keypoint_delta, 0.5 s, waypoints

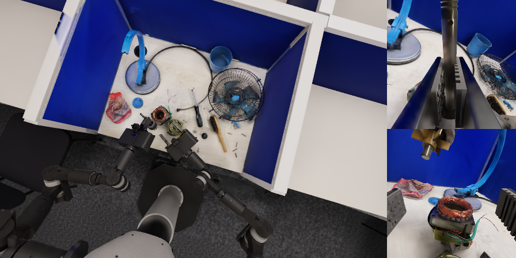R -120 1092 93, -69 -3 73, 70 -29 65, 80. L -202 996 129, 37 36 86, 87 -45 -19, 8. Camera 1228, 0 100 9, 100 0 0

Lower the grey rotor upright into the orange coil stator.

R514503519496496496509553507 L491558548552451474568431488
